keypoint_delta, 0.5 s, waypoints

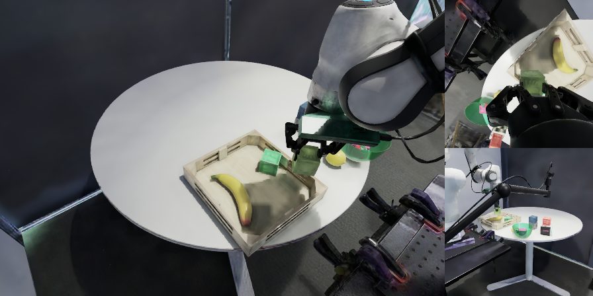R 211 451 420, -1 100 1, -98 -1 18, 48. Camera 608, 1 71 71, 100 -1 0

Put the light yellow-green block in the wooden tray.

R483579502463499505542501491
